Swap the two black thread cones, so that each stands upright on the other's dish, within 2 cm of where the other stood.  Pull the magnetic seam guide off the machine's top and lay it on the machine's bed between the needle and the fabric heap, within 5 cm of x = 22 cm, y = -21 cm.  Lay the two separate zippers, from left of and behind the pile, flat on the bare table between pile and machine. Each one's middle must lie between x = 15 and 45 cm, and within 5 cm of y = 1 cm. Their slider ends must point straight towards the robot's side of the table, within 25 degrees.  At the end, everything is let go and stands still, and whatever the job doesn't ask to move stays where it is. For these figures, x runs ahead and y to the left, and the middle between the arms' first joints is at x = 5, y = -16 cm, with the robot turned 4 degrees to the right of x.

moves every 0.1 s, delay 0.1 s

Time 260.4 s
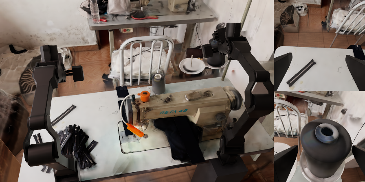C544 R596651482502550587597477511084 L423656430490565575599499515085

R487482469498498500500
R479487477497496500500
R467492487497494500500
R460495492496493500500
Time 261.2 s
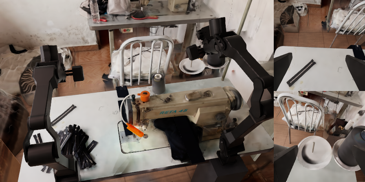C544 R565644467487559580592478532084 L423656430490565575599499515085

R441501478496488498500
R443507480496489497500
R447519489497491497500
R451529496498493498500
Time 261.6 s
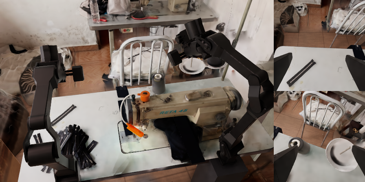C544 R542648458477564573585477547084 L423656430490565575599499515085

R462542507499496498500
R470549513
R480555516
R485556516
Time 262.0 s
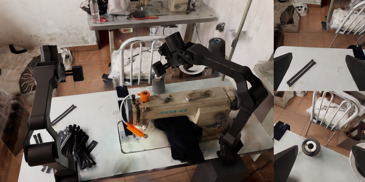C544 R530667463476565572583476550084 L423656430490565575599499515085

R491545511
R495534507
R498516503
R499504501
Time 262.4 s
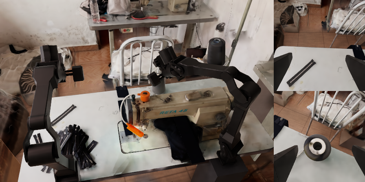C544 R527682466476566572583476550084 L423656430490565575599499515085

hold
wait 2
R498509504
R497520509
R496530512
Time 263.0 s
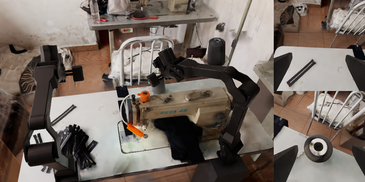C544 R526685468476565572583476550084 L423656430490565575599499515085

R496533513
R496528511
R497523509
R498512505500499500460
